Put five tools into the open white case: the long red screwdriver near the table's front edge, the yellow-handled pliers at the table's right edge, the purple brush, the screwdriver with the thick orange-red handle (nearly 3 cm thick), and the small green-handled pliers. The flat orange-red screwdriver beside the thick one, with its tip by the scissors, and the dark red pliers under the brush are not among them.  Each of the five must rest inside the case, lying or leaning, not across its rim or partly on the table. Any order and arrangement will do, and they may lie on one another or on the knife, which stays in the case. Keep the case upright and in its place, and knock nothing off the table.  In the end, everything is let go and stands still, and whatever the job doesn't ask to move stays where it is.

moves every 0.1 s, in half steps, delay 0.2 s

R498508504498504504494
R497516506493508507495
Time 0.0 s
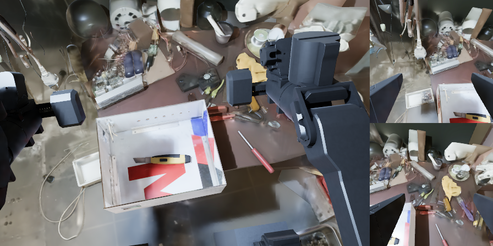C566 R538617333491563577599500512087 L424620319486565574599504516087

R493538511484518517495
R488554517478526524500
R486572523471538530492
R484582527469544533500
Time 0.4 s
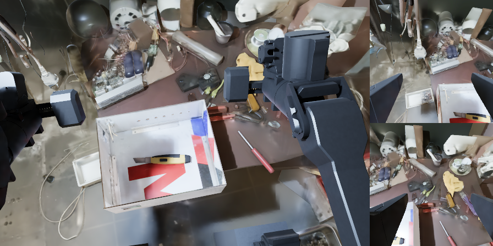C566 R537623334492568573600508504075 L424620319486565574599504516087

R483586529469548531491
R481584528469548529500
R484586527467550527495
R482586526466550525500
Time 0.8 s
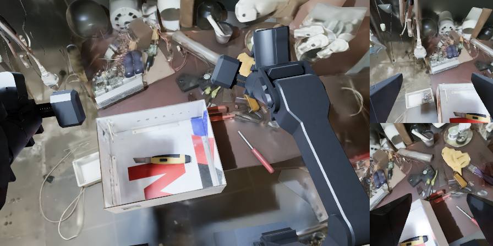C566 R534640339497581559592525470066 L424620319486565574599504516087

R482588526466550523500
R482588526468552523500
R480590526466554521500
R480590526464554521500
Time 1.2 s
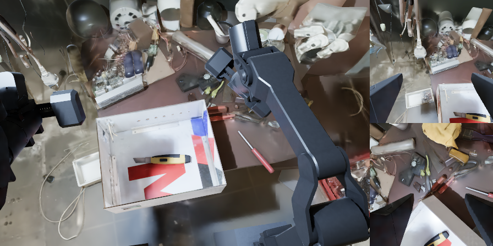C566 R530658343500592539571527435065 L424620319486565574599504516087

R480590526466554519500
R478590526466554519500
R482580522468546517500
R482568518473540514500
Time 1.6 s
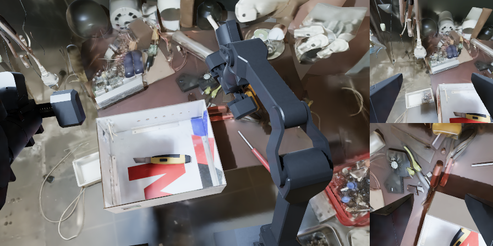C566 R526676348498599516538516409065 L424620319486566574599504516087

R489546513481528508500
R493528507488518505500
R496510504496506504500
R498502502
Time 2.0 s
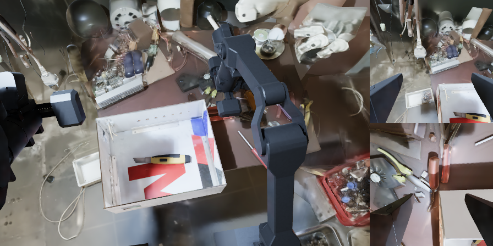C566 R523689350492600500512501401065 L424620319486566574599504516087

hold
hold
hold
R500510502500500500479
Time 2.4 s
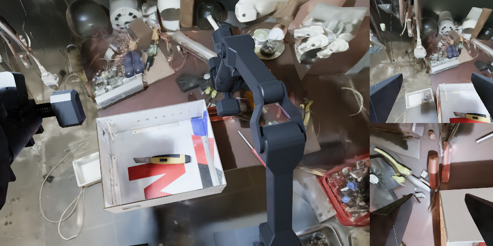C566 R522690351491600499511500401065 L424620319486566574599504516087

R502518504500500500479
R502540504500496500492
R504560504500496500510
R502576504
R500580504
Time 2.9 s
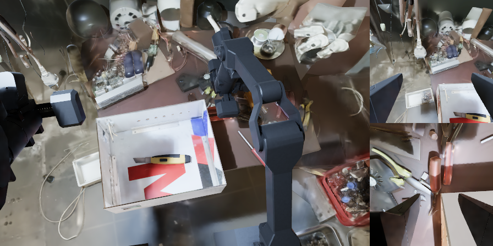C566 R523695351491600499512500401045 L424620319486566574599504516087

R500566502
R500550500
R500532500
R498522500
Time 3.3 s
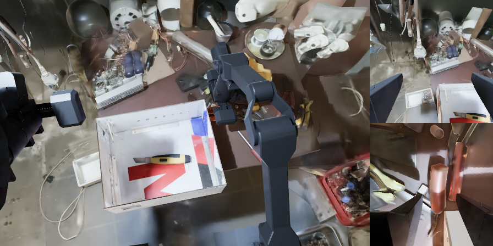C566 R523709352491600499513500401042 L424620319486566574599504516087

R498510500500498500465
R500504500500498500465
R500502500500500500479
R500500498500500500488
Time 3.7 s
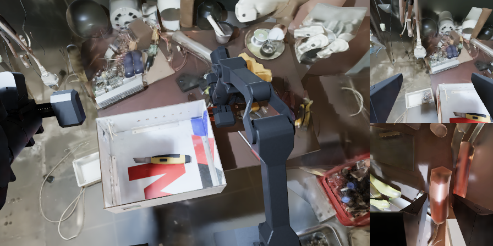C566 R523713352491600499513500401025 L425620319486566574599504516087

R498500500500500500488
R500502498500500500488
hold
hold
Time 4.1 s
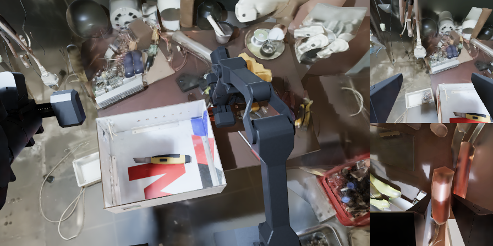C566 R523713352491600499513501401021 L425620319486566574599504516087

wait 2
R500490500
R502478500
R501454512
R504436524
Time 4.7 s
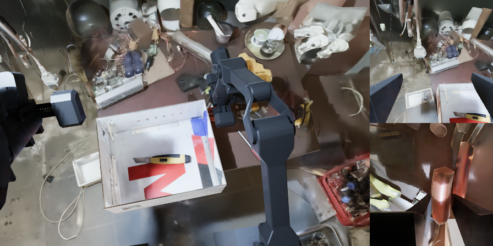C566 R523712352491600499513501401021 L425620319486566574599504516087

R502426520
R501428506
R500448502
R500462502
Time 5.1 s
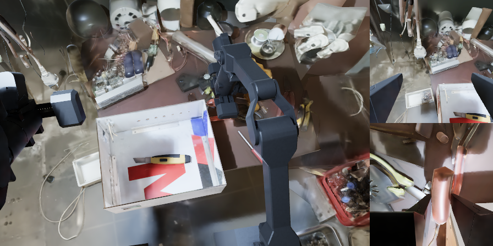C566 R523700354491600499513500401021 L425620319486566574599504516087

R500484502
R500492502
hold
R500496502
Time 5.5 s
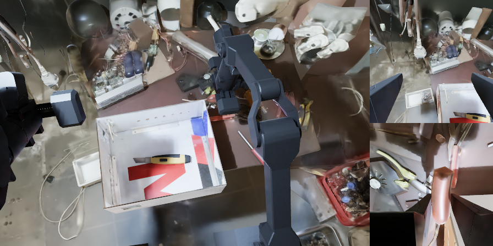C566 R523694354491600499513500401021 L425620319486566574599504516087

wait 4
R500484502
R502472504502500498490
R505438507509502495490
R505410510515502493490
R488400497521500494490
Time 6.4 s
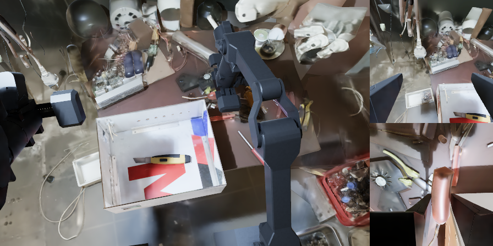C566 R524690355492600501513502401021 L425620319486566574599504516087

R472408481523500494490
R440434454522498496490
R419450439524496498490
R406482423522494500490
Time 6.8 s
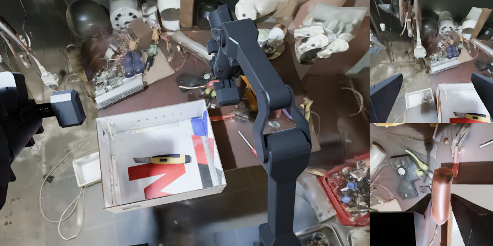C566 R520672354496599515514515402021 L425620319486566574599504516087

R405500419522492500490
R407530413518492498490
R411548414517494493490
R424578427513494493490
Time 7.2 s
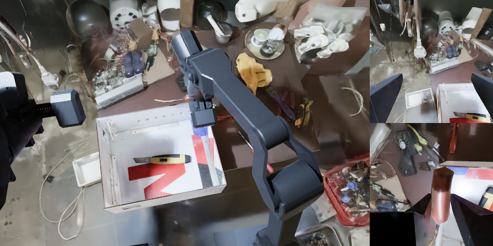C566 R502668339496595530518531407021 L425620319486566574599504516087

R437598438510496495490
R461612460506498503490
R476616476505496510490
R491604493507498517490
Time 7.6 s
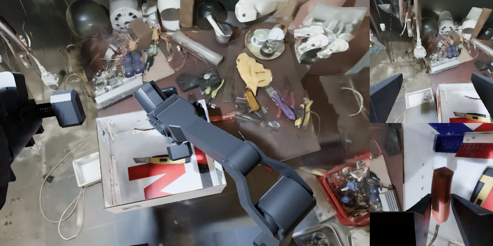C566 R487684325497592539523538411021 L425620319486566574599504516087

R495596493506498519490
R496574498505500516490
R498554500505502512490
R500534500503502508490
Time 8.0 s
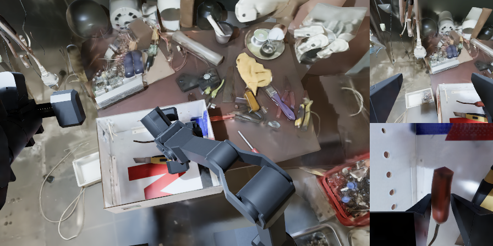C566 R485704323486590542519544413021 L425620319486566574599504516087

R502524498501502506490
R502510500502500502514
R500504500500500500513
R500502498500500500511
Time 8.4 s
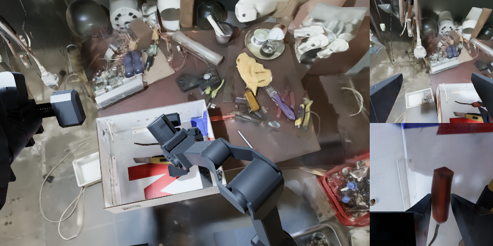C566 R485710323482588545516547413021 L425620319486566574599504516087

hold
R502502498
hold
hold
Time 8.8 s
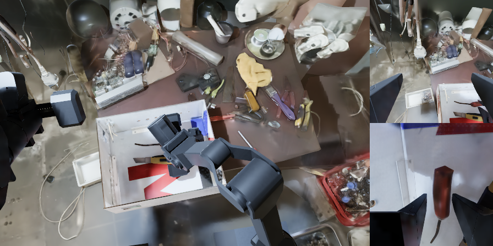C566 R485711323481587545516548414032 L425620319486566574599504516087

hold
hold
hold
hold
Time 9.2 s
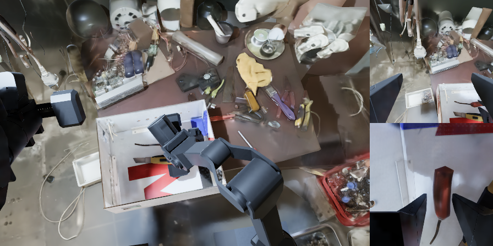C566 R485711323482587545516548414032 L425621319486566574599504516087

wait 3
R500492498498502498500
R500484498496502496500
R500460500495506493500
R504444498491510489500
R512420495489514487500
R525412490487518485500
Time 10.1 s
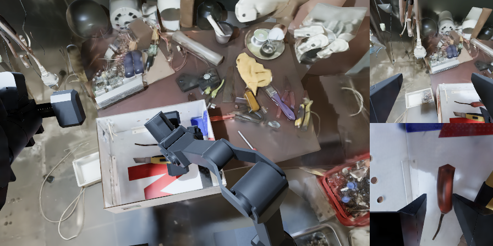C566 R485705323486589543515545412032 L425621319486566574599504516087

R552406485489522487500
R574404483491524489500
R598416479495528491500
R608424480500534496500
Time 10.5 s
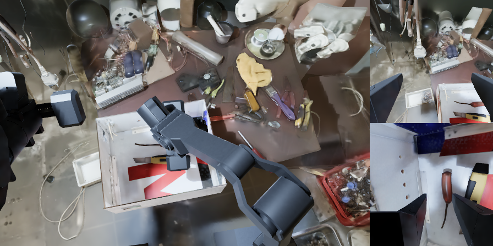C566 R492688321500593537507537407032 L425621319486566574599504516087

R621446477500542498505
R625462477500548500505
R623500475496554504505
R618526478491558507500
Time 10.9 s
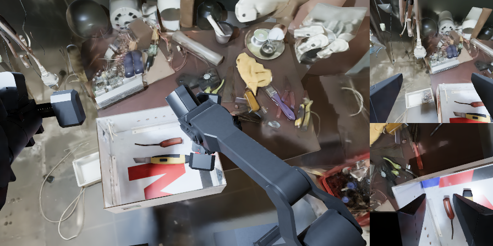C566 R514674317512593534484536408035 L425621319486566574599504516087

R608554480483558513500
R598570483480554516500
R588586484478548522500
R582592485478542526500
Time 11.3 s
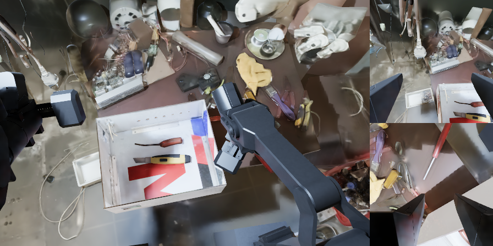C566 R537679312518596521447528419037 L425621319486566574599504516087

R569584488482534524500
R559574491488528521500
R539552495493518513500
R522534496495512510500
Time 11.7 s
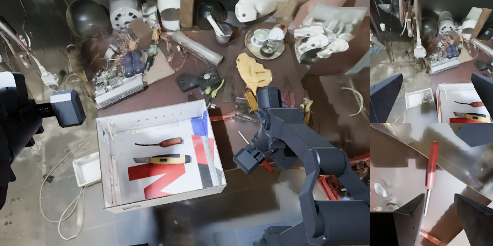C566 R552696310505600504424507436037 L425620319486566574599504516087

R508514499498504504500
R504504498
hold
hold
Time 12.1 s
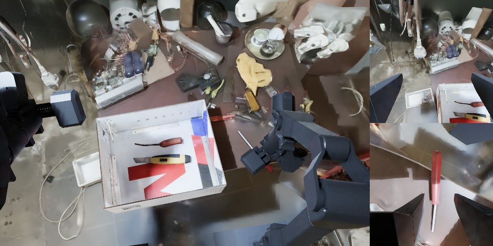C566 R556702309500600501419501441037 L425620319486566574599504516087

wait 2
R500508502
R502516504
R502538504
R502554502500502500500
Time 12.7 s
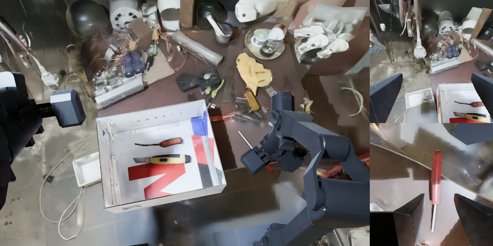C566 R556703309500600501419501441037 L425620319486566574599504516087

R502554500
R500546500
R500532500
R498522500
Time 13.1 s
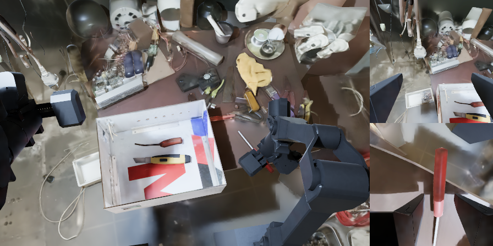C566 R556712310500600501419501441037 L425620319486566574599504516087

R500512500500500500463
R502504498500500500463
R500502498500502500475
R500498498500502500488
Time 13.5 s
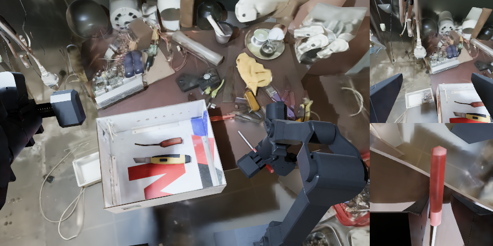C566 R555715309499600501420500441019 L425620319486566574599504516087

R500500498500500498488
R502500500500500500488
hold
hold
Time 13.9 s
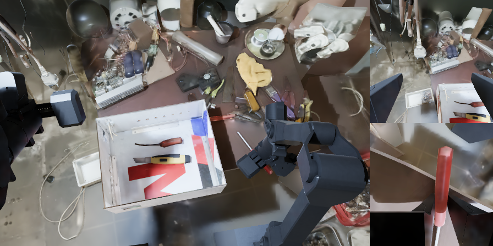C566 R555715309499600501419500441012 L425620319486566574599504516087

hold
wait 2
R500490498
R500480500
R500456498
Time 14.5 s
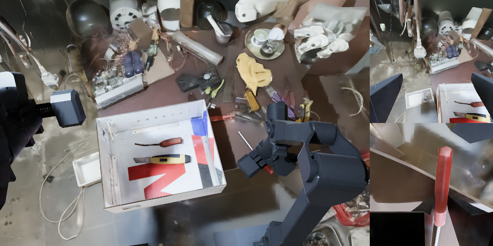C566 R556715309500600502419501441012 L425620319486566574599504516087

R500436500
R500428500
R500430500
R500450502
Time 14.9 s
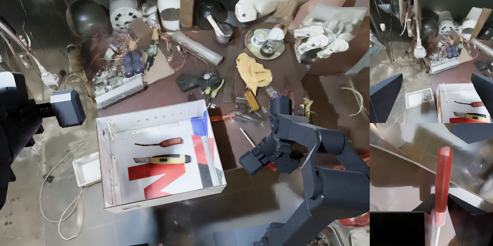C566 R556706309500600501419500441012 L425620319486566574599504516087

R500468500
R500486500
R500494500
hold
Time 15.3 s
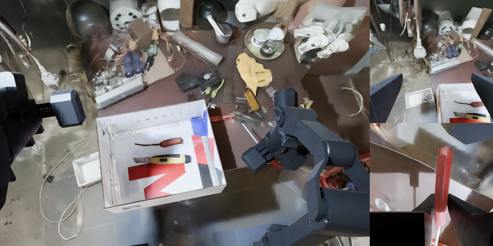C566 R556697309500600501419500441012 L425620319486566574599504516087

hold
R492488499500500502490
R482478500501498506490
R458450502503492512490
R436428498502488520490
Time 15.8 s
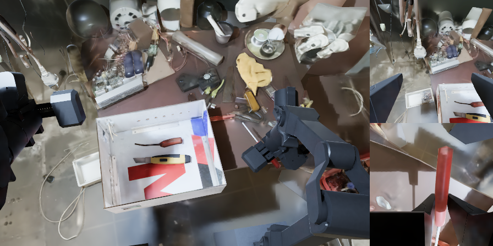C566 R555695309499600502419500441012 L425620319486566574599504516087

R412414498500478520490
R396412491496470518490
R383430487491458509490
R377448483488452501490
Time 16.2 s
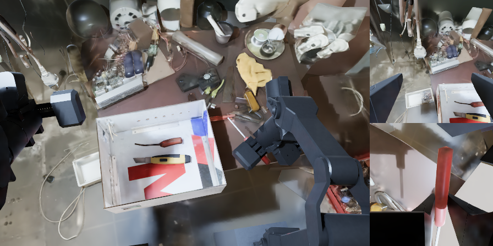C566 R541681308487599500427491432012 L425620319486566574599504516087

R373474479484446495490
R376490477485444491490
R378514477483442490490
R380530477482442494490
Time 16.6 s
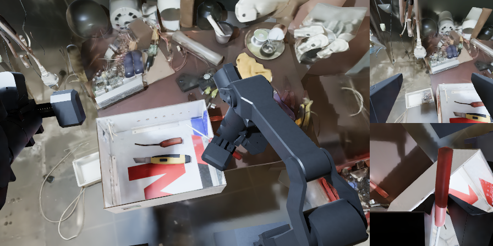C566 R517672305489598487453483413012 L425620319486566574599504516087

R390556478482444496490
R395572481484444501490
R409594482488450505490
R419606485489458507490
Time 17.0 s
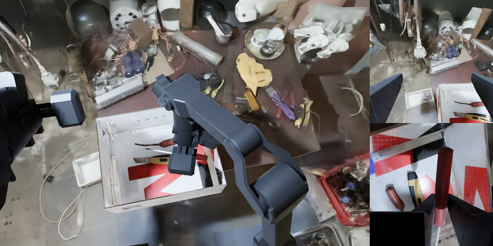C566 R495680300501596473490474404012 L425620319486566574599504516087

R441606487493472505490
R455598490498482504490
R475576492498492502490
R484556495
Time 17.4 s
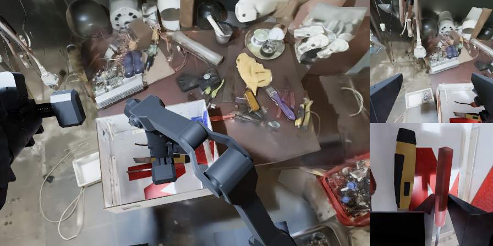C566 R481701297506595468516468407012 L425620319486566574599504516087

R492534499
R496524500
R498512500502500500514
R498504498500500500513
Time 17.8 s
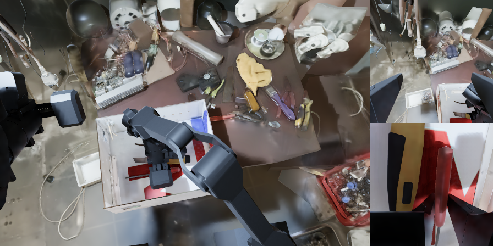C566 R478711296506594467518467407012 L424620319486566574599504516087

R500500500500500500512
hold
hold
hold
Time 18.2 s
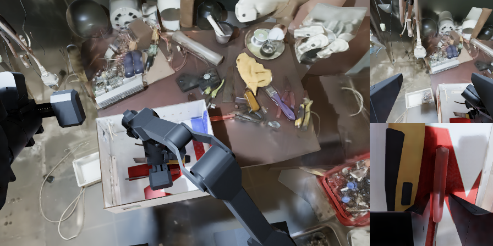C566 R478712296506594468518467407023 L424620319486566574599504516087

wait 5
R502486500
R504472502
R513440511500498500500
R522414520502496502500
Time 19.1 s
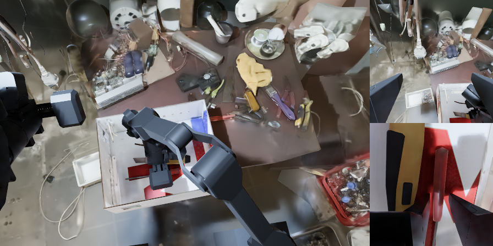C566 R478711296506594468518467407024 L425621319486566574599504516087

R543400538505484507500
R560398550507476509500
R571412561511468511500
R575426565513462513500
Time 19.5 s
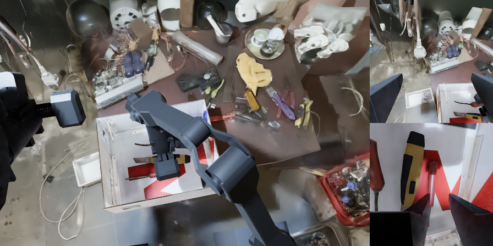C566 R484694301505595469525469408024 L425621319486566574599504516087

R578442565515458513500
R578448565515458513500
R580458567517458514507
R580464567519458514507
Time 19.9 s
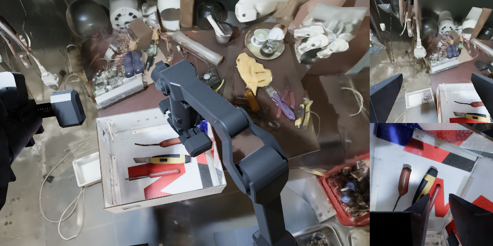C566 R499680315503598479551480416024 L425621319486566574599504516087

R580478565519456512509
R580488565519456510500
R579498563518454506507
R581508563516454503500
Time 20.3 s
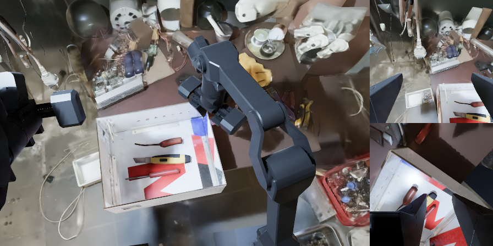C566 R516675328499600490574494433033 L425621319486566574599504516087

R579518563516452501508
R581526561514452499505
R581532561514452497507
R579536559512450495500
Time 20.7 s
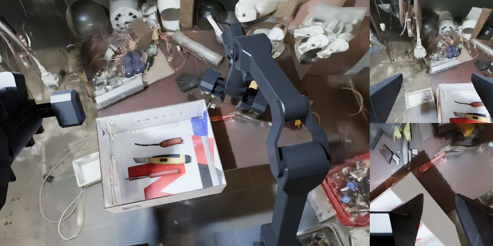C566 R532677341497600500592503460042 L425621319486566574599504516087

R577540559512450495507
R577542559513448493505
R577544557513448493505
R577542557513448491500
